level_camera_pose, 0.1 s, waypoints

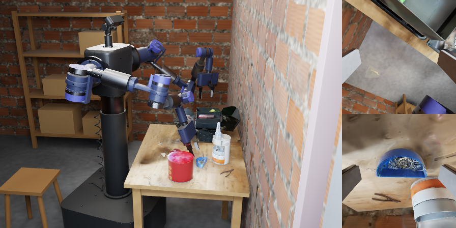R 135 834 1668, 34 93 -13, 34 0 94, 90. L 247 673 2210, -5 100 2, -88 -3 -48, 90. Camera 909, 0 34 94, 100 0 0
R534708667534593487534500594090 L562668803495600502412497452090

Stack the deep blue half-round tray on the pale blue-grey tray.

R533709667535593487535500594090
